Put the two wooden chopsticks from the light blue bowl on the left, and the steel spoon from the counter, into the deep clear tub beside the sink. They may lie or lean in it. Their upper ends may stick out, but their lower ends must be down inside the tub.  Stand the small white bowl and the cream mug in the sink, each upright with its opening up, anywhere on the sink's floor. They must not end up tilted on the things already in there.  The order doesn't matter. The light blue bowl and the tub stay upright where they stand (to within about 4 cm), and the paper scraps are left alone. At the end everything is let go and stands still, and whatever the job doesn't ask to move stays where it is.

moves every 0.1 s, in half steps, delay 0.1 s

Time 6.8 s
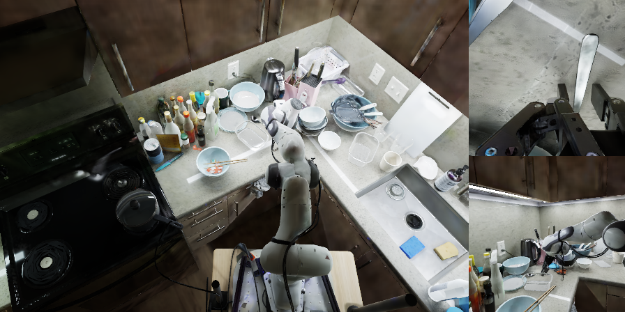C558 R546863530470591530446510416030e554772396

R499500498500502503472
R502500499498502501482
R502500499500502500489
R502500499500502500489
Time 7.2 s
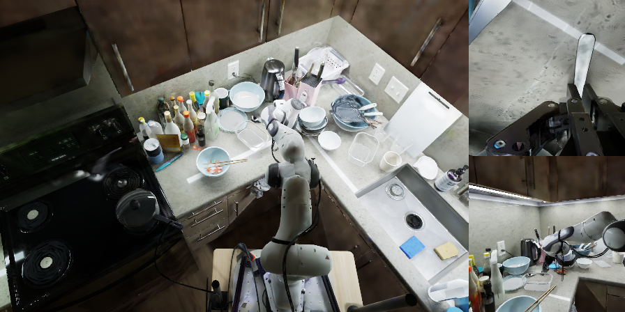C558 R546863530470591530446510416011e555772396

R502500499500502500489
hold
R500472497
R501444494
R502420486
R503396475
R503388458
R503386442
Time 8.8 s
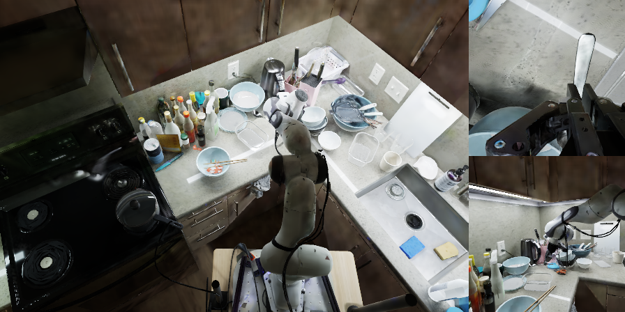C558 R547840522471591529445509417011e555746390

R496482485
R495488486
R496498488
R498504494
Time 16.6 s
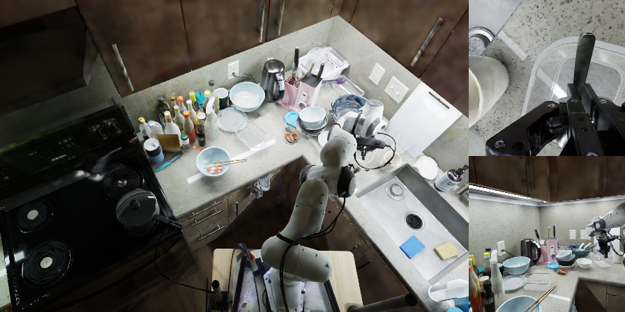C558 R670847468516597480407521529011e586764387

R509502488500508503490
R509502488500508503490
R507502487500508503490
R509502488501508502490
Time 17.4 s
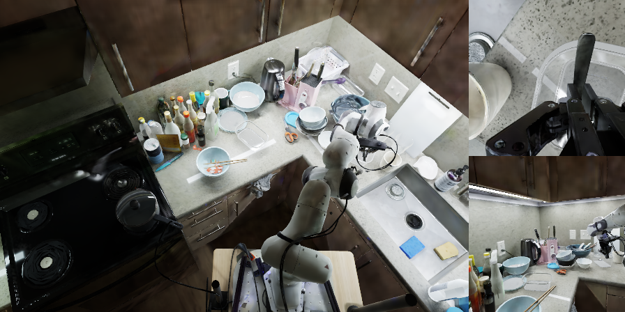C558 R672847466513597480408520533011e588765386

R497496500
hold
R500496497
R500496497
R500496497
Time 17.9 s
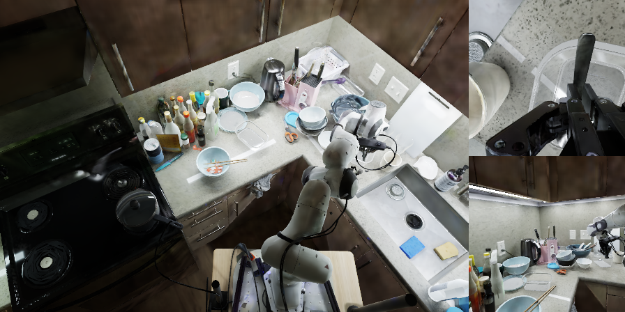C558 R671848467513597480408519533011e588765386

hold
hold
hold
hold
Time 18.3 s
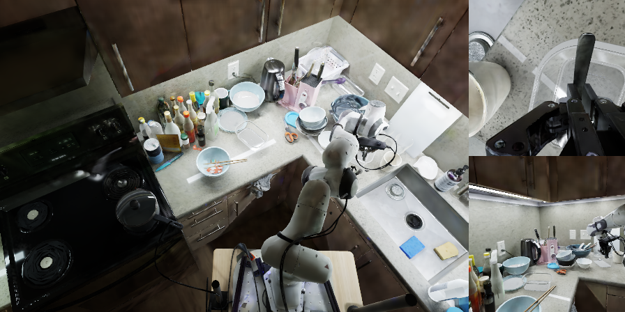C558 R671847467514597480408520533011e588765386

hold
hold
hold
hold
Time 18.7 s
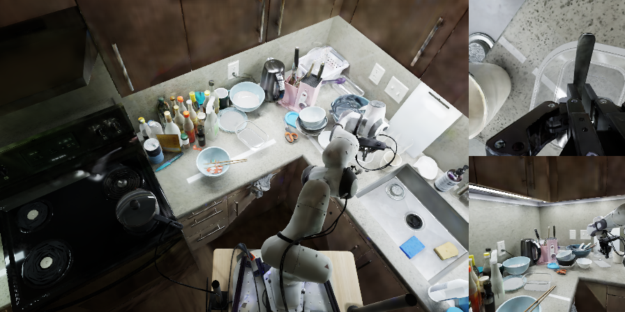C558 R671847466514597480408520533011e588764386

hold
hold
R501500502500500500518
R501500502500500500518
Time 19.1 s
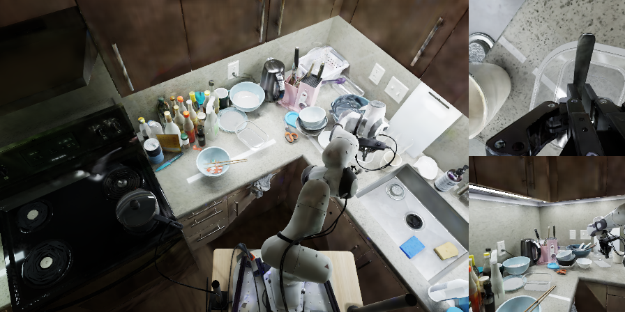C558 R671847466514597480408520533011e588764386

R501500502500500500518
R501500502500500500508
hold
hold
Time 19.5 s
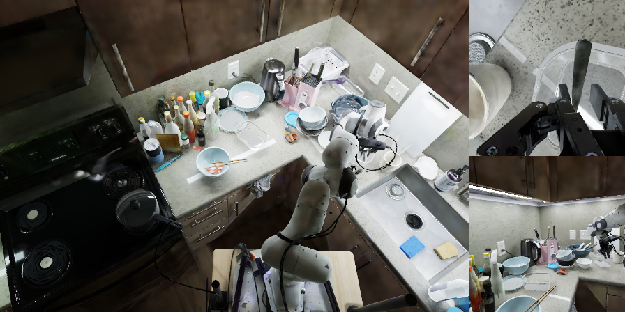C558 R671847466514597480408520533028e588764386

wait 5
R496474505
R491446512
R470430510
R452424507
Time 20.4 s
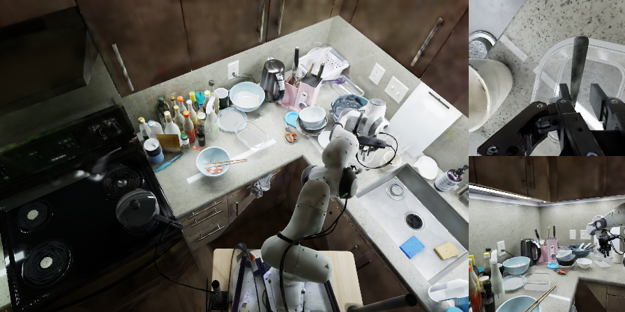C558 R671843468515597481408521533028e587763386

R429434496
R411446485495500504500
R397460478496496505500
R392468475498490507500
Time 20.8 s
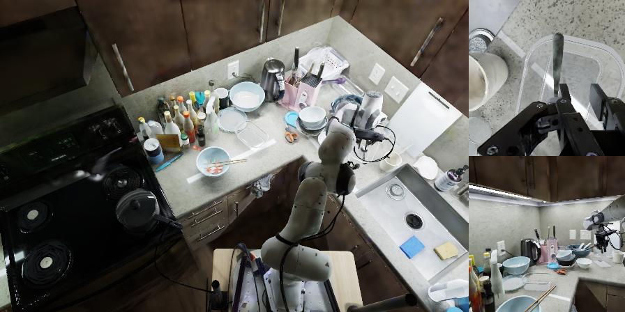C558 R663834471515597481408521532028e582756386

R391478470502484509500
R390484466501478512500
R389490464503470513500
R388494463504464515500
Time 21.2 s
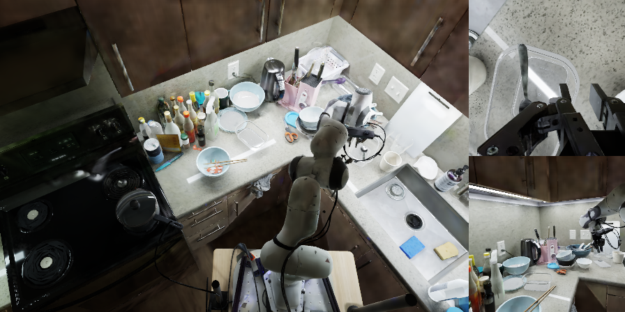C558 R649830471514597482405519526028e571743385

R386498464505460516500
R385500465505456516500
R383500466505456516500
R383498466505454516500
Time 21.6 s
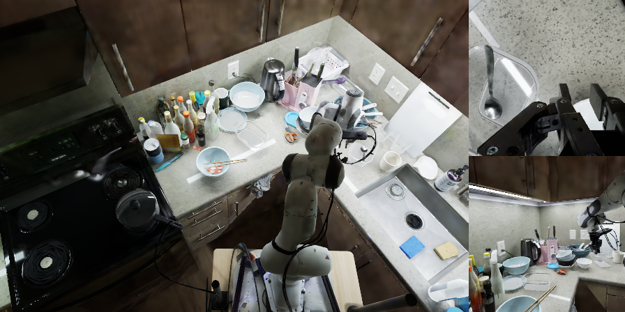C558 R635829469512598485401513510028e564733381

R383498469508454517500
R386496469508454517500
R386496469508454517500
R388496470507454515500
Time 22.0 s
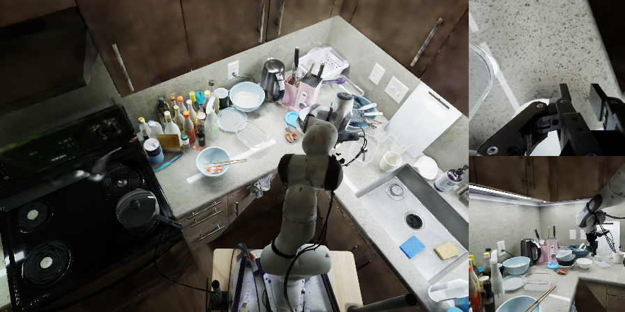C558 R619829468507599489401506490028e559725375

R388496470508454514500
R390496471508454514500
R390496471508454514500
R392496472508454514500
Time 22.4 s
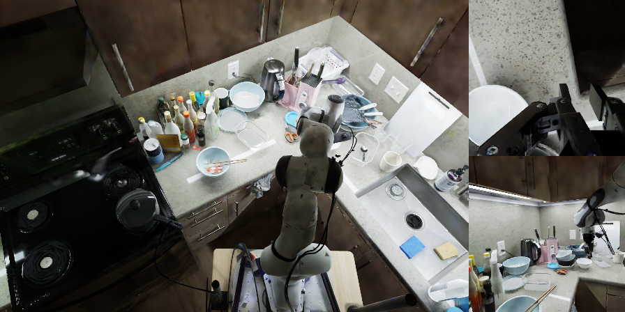C558 R604829466502600492404500471028e556719370

R392494472508456514500
R392494475508456514500
R392494475508456514500
R390496476509456515500
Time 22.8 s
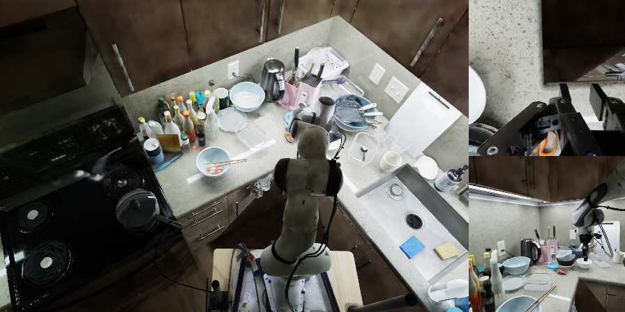C558 R590828465498600494412495452028e554714365

R392496477509456515500
R392496477511456517500
R390496479511458517500
R390496479511458517500
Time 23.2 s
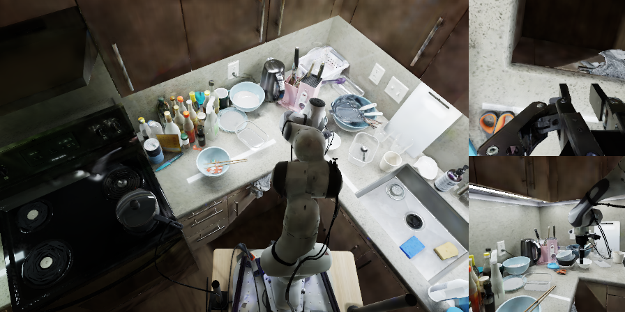C558 R575828463493600495424491435028e552712361

R390496479511458517500
R390496479511458517500
R391496480509458518500
R391496480509458518500
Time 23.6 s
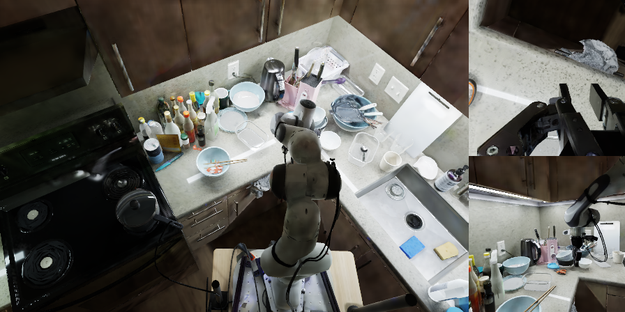C558 R560828462488599495439489421028e550710359

R393494482509458518500
R394494480511458517500
R393494479509458518500
R395494478509458518500
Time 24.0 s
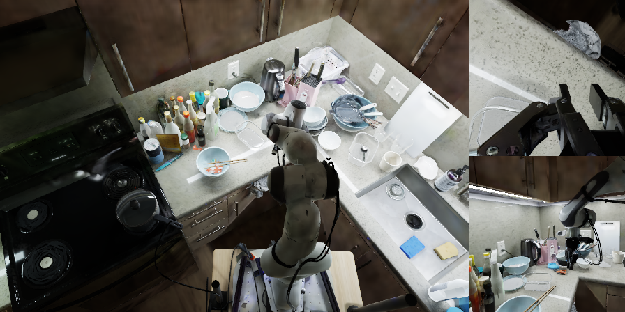C558 R545827461482598495457487411028e548709357

R395496478508460517500
R395498478508462517500
R395500478507468515500
R396504479505470514500
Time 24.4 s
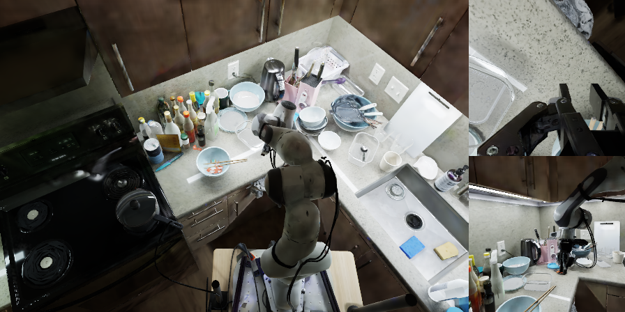C558 R530827459477597493475487404028e546709357

R397508481506476511500
R398512482506478511500
R403516486505484509500
R414520490506488508500
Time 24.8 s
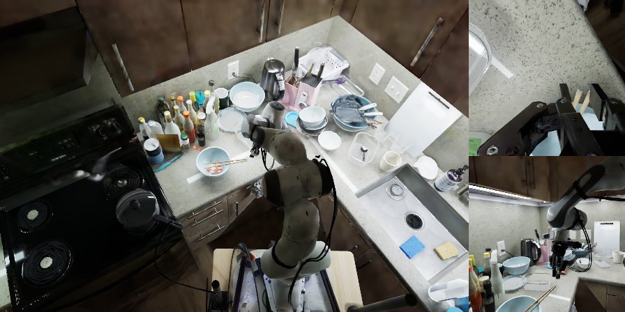C558 R516827457475596491487488402028e543709357

R430520494505492506500
R452518497505496506500
R460516498504498505500
R463514498
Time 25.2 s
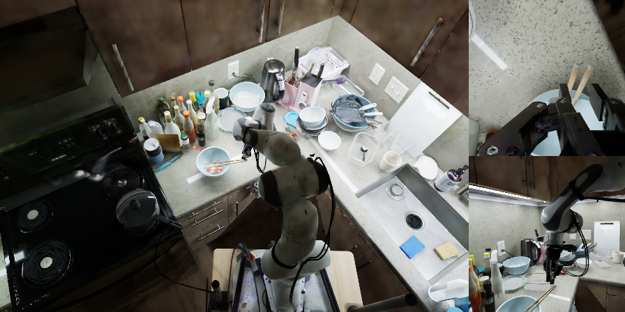C558 R506829456474596491492489401028e541710357

R463514498
R463514498
R464512500
R467512500501504504500
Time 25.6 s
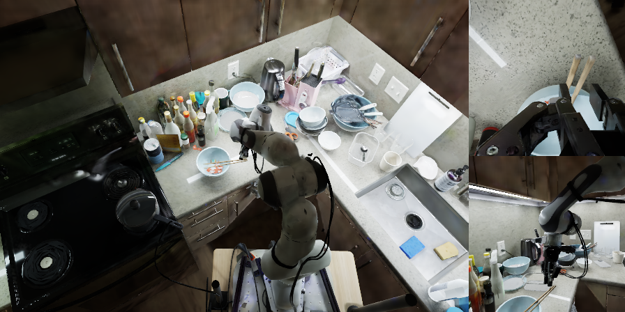C558 R503830455474596491493489401028e540710358

R467512500501504504500
R468512502501504504500
R472510504
R478508504
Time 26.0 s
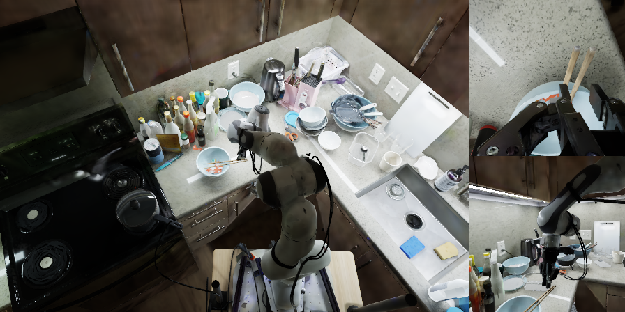C558 R500831455474596491493489401028e539710358

R481506505
R484504505502504503500
R484504505504504505500
R487506503
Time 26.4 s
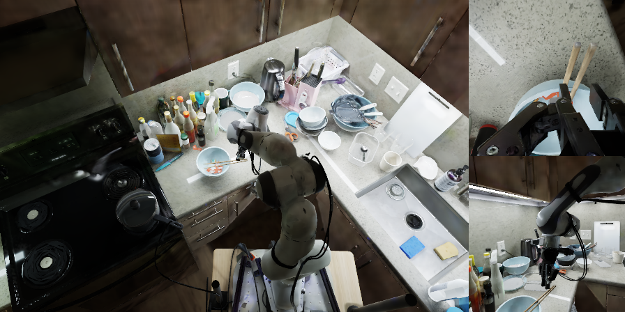C558 R499831455473596491492489401028e539711358

R493506500
R499504498
R502502496
R502500496
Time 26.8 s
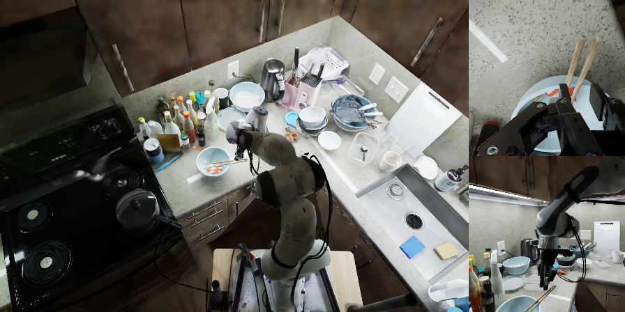C558 R497832456471596493491490401028e538711359

R502498496
R502498496
R502498496
R502498496
R502496496
R500496497
R500496497
R500496497
R500496497
hold
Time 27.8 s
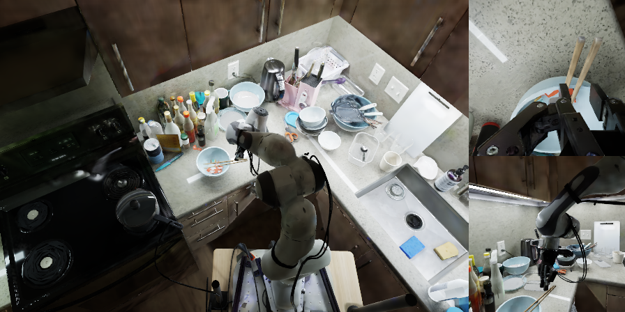C558 R498832456472596493491490401028e539711359

hold
hold
hold
hold
R494518499499500498516
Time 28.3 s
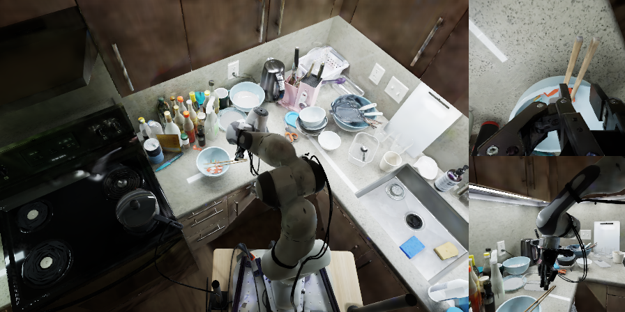C558 R498832455471596493492490401028e539711358

R488534497499502498516
R485544497500504500513
R487540500
R490540503
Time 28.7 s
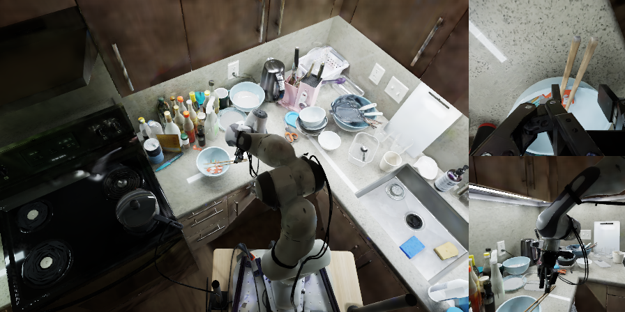C558 R496834454471596493491490401044e538711359

R489536506
R490534507
R490532507
R490532507
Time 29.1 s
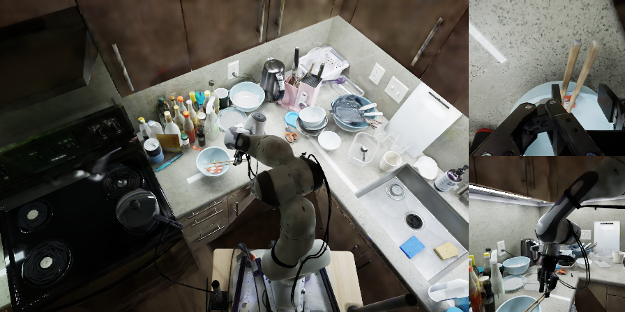C558 R495838453471596493490490401044e538712360

R490532507
R490532507
R492526509
R495520509
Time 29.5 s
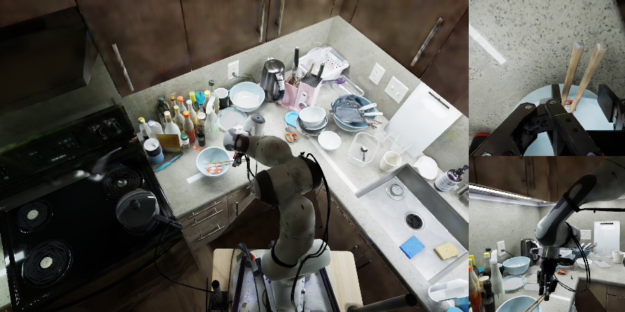C558 R495841453471596493490490401044e537713361

R495516509
R496512511
R496512511
R496510511
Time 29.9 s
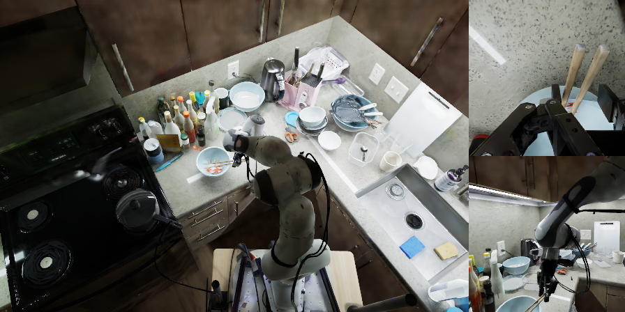C558 R494842453471596493490490401044e537713362

R495508509
R496504508
R498502507
R498500504
